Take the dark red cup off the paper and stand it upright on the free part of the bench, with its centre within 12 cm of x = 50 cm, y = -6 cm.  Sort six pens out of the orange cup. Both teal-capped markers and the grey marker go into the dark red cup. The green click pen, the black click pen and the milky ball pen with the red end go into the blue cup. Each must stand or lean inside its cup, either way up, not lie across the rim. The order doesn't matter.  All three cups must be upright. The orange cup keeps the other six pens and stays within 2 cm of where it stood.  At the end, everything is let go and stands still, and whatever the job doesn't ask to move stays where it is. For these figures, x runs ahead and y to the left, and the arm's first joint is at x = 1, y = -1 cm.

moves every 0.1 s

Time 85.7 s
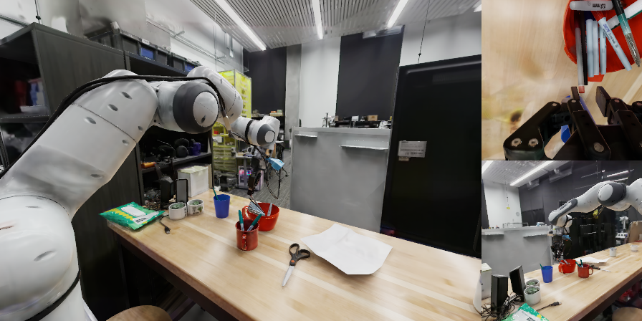C511 R511580459474597498468490406029e464490363

R499510503
R499509504
R500508504
R500507504
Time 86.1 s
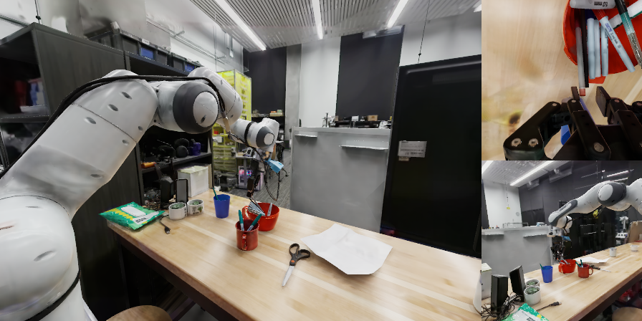C511 R511582459474597498468490406029e464490363

R501507504
R501506504
R501505504
R501504504
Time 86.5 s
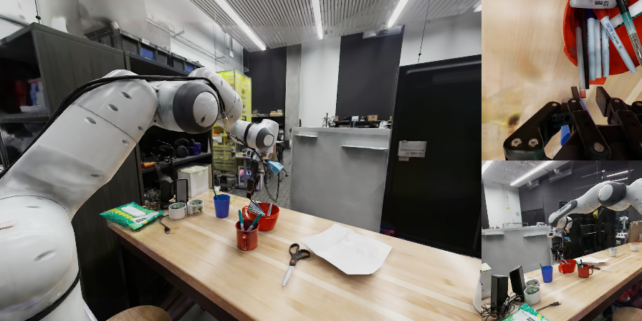C511 R510584459474597498468490406029e464490363

R502503504
R502503504
R502502504
R501502504
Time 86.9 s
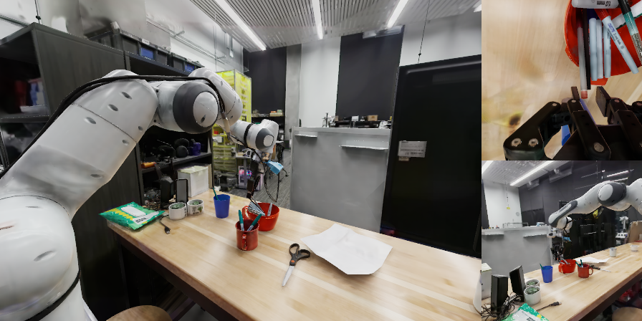C511 R510584460475597499468490406029e464490363

R501502503
R501502502
R501502501
R501502501
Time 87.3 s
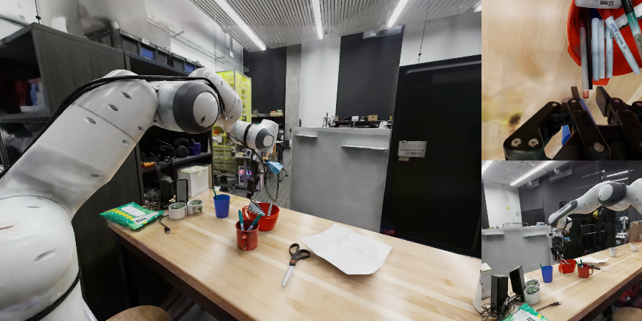C511 R511584460475597499469491405029e464490363

hold
hold
hold
hold
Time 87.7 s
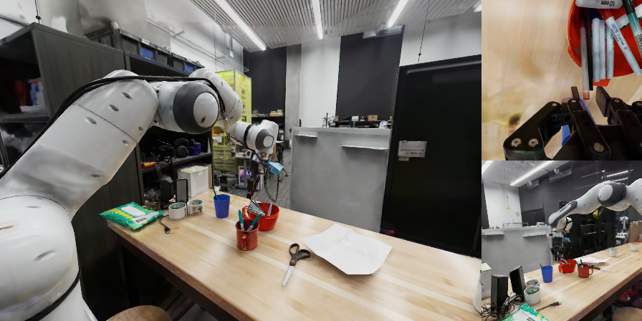C511 R510585460475597499469491405029e464490363

hold
hold
hold
R501499501500500500472
R501499501500500500472
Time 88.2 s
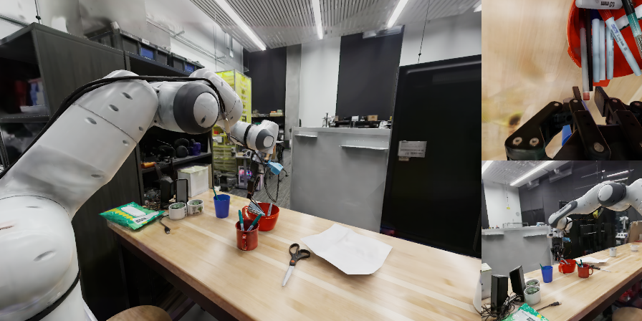C511 R511585460475597499469491405020e464490363

R500499501500500500475
R500499501500500500485
R500500501500500500493
R500500500500500500493
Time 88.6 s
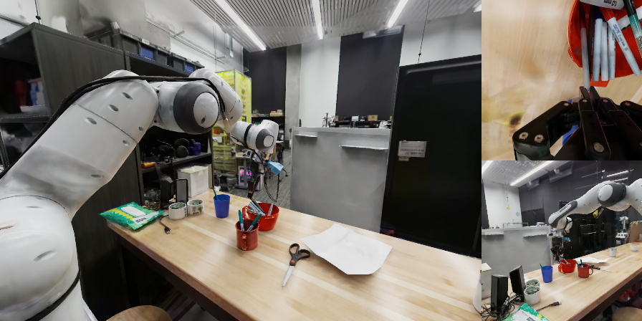C511 R511584460475597499469491405007e464490363

R499500500500500500493
hold
hold
hold
hold
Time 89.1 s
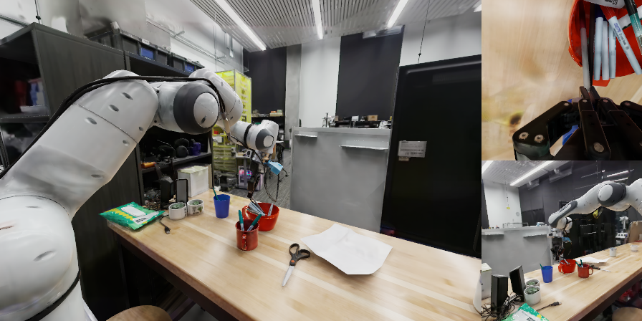C511 R511584460475597500469492405007e464490363

R500495499
R499490498
R497485499
R494482500
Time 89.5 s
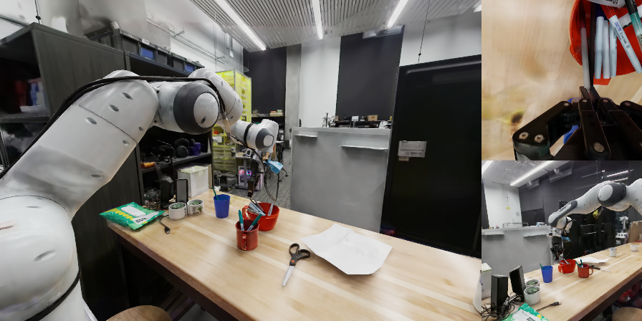C511 R511583461475597500469492405007e464490363

R492476501500500501493
R490471501
R494461496502501507493
R498452491504502511493
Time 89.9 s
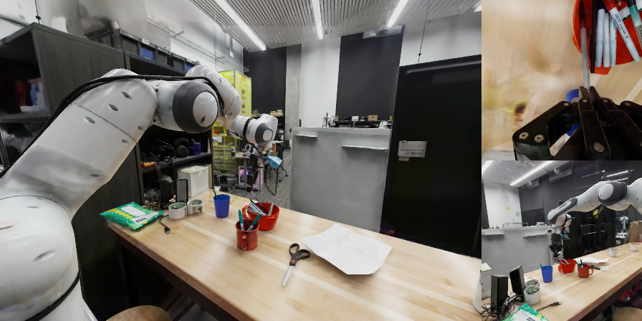C511 R510578463475597501470494405007e463489363

R504444486506503516493
R509439483508503519493
R503444485508502519493
R496450490508502518493
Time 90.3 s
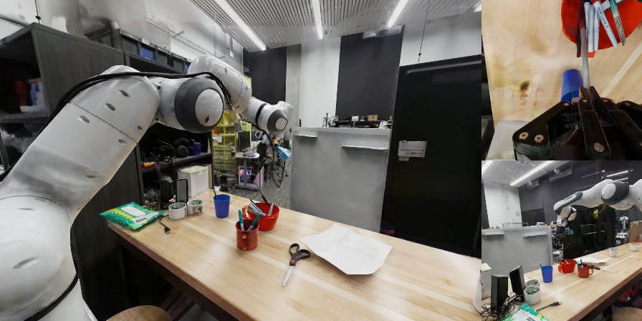C511 R513561458459591510467496406007e468488358

R478461499507501514493
R464470506505500511493
R451477509503499509493
R443480508502498507493
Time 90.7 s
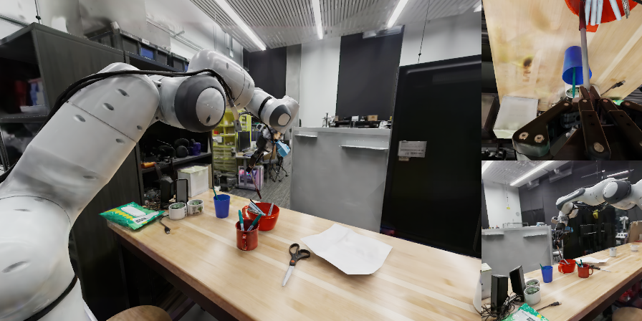C511 R507553461450585516468499405007e468487356

R444483504500500506493
R445485503500501504493
R446486504500502504493
R446486504500503503493
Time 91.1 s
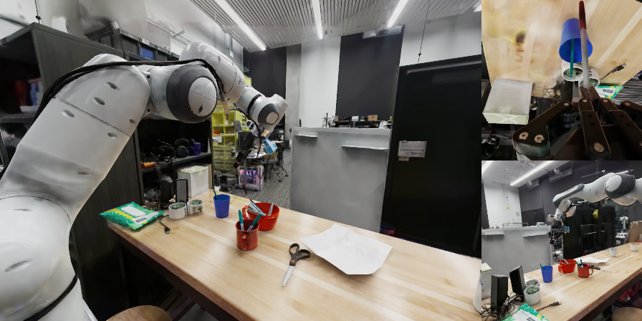C511 R492549465445582516471499404007e464482355

R446487504500503503493
R446487504500504503493
R446487504500504503493
R448488503500504503493
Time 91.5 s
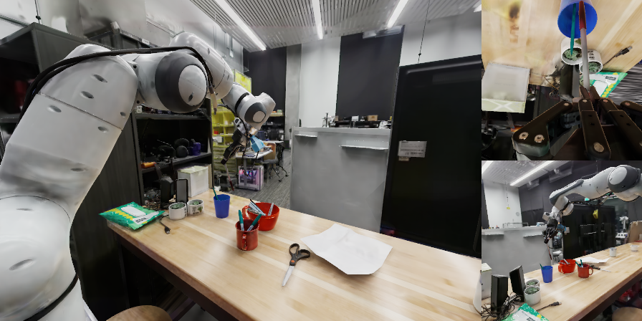C511 R480546468443580517471500404007e459478353

R452489502500504503493
R458490501500504503493
R468492499500504502493
R473493498500504502493
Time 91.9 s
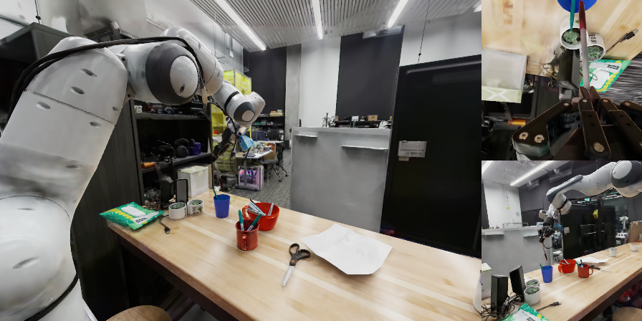C511 R467543471441579518471500404007e455474352

R477494498500504502493
R479495498499504502493
R481496498499504501493
R483496498499504501493
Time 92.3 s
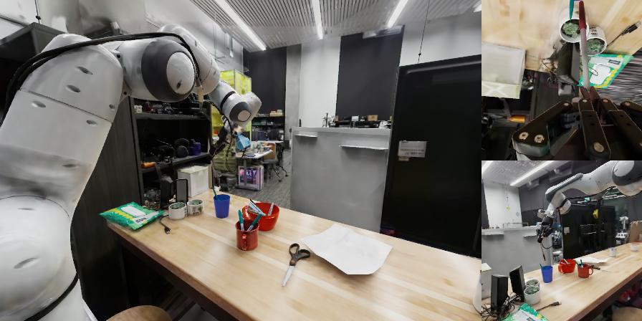C511 R463542471440578519471501404007e453473351

R485496498499504501493
R485495498499504501493
R485495498499504501493
R486496498499504501493
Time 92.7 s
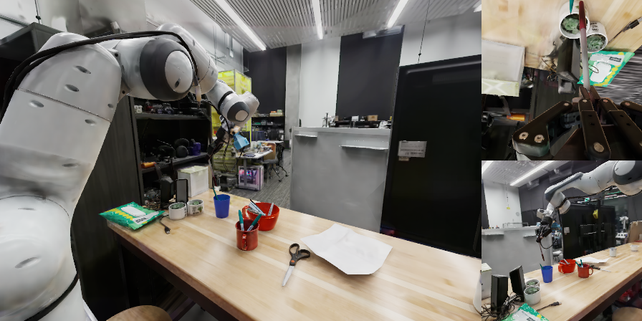C511 R460541472439577519471501404007e452473351

R488496497499503501493
R490497497499503501493
R492497496499504501493
R493498496499504501493
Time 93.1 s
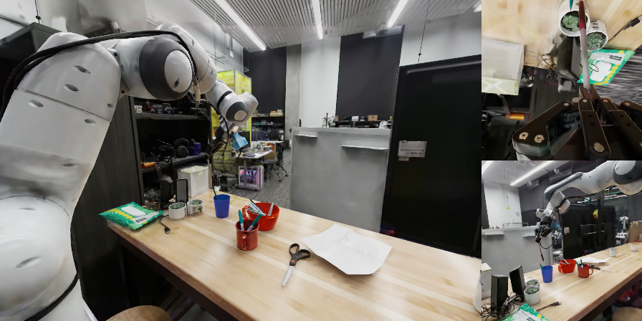C511 R459541472439577519471501404007e452472351

R493498496499504500493
R494498496499504500493
R495497496499503500493
R497498496
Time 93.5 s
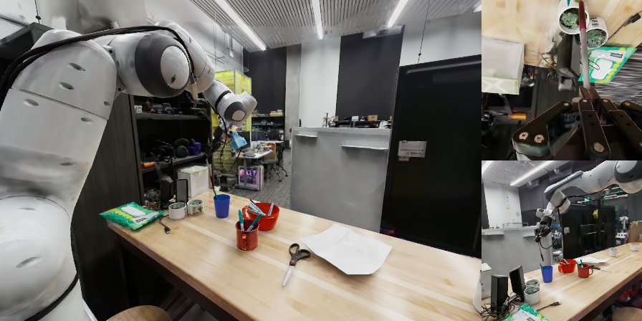C511 R457540472439577520469500405007e451471350

R499499497
hold
hold
R501501502
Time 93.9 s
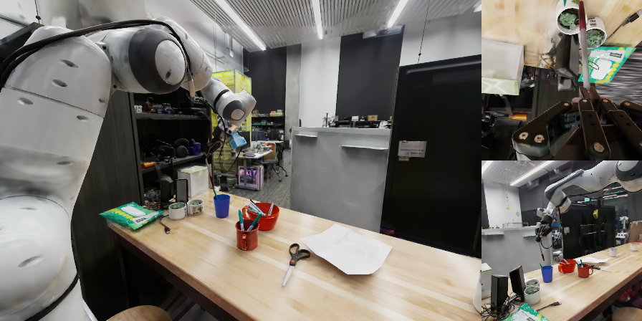C511 R457540471440577520468500405007e449470349

R500501502
R500501502
R500501502
R500501502
R501501502
R501501502
R501501502
R501500502
R501500502
R500499502
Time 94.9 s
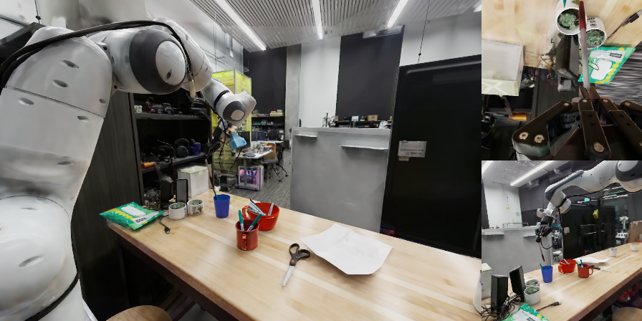C511 R457541471440577520468499405007e449470349

R500499502
R500498502
R500499501
hold
hold
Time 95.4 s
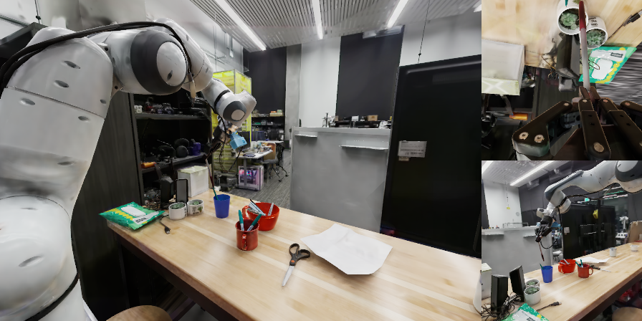C511 R457540471440577520468500405007e450471350

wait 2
R501506499
R503512498
R507526497
R511538496
R512537494
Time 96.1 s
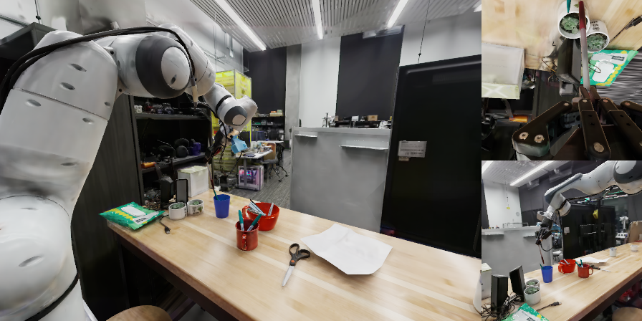C511 R459546472439576520468499405007e451472351

R514542492
R515543490
R514540490
R515542489
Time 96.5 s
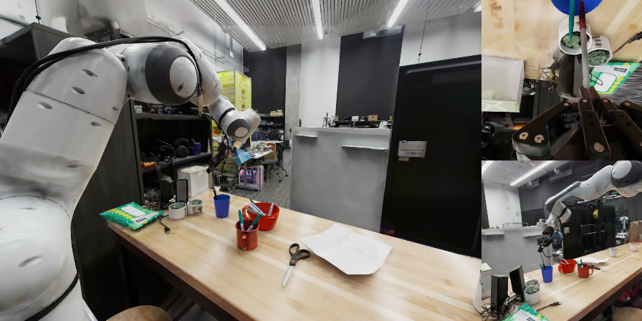C511 R461557472438576520468499405007e454475353

R515543489
R514540489
R513537489
R511529489
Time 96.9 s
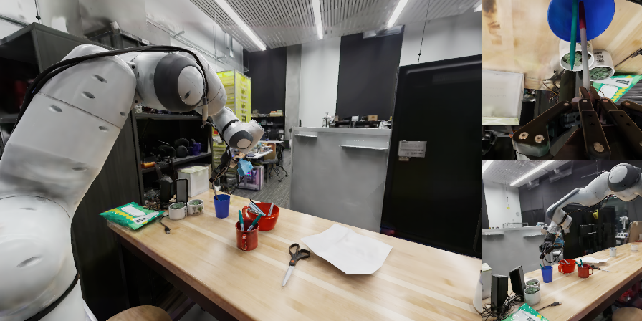C511 R465569471438575521467499406007e457478355

R510522490
R508515490500499497493
R507510491500499497493
R505507491500499497521
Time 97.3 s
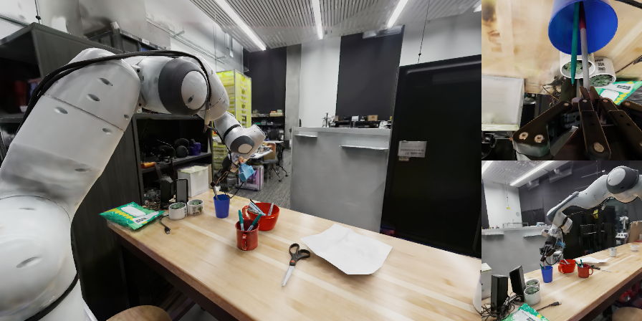C511 R466573470438575521467499406008e459479356

R505505491499499497521
R504505491499499497520
R504504490499499497510
R504504491499499497500
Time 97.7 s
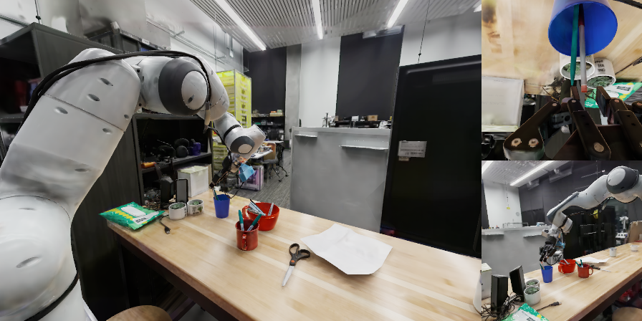C511 R466574470438576521467500405029e459479356

R504503491
R502501493
R501499495
R499498496
